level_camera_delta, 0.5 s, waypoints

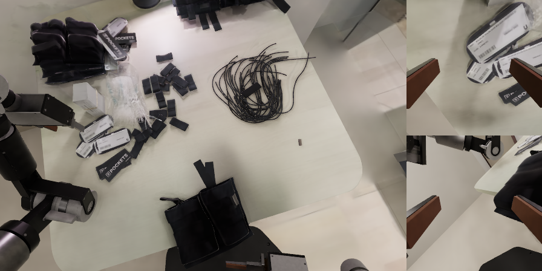R 27 546 -183, -99 8 7, 11 64 76, 74. L -416 559 186, 2 100 -1, 100 -2 -4, 74. Camera 640, -6 96 27, 100 6 0

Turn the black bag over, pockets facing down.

R504531489454540526493
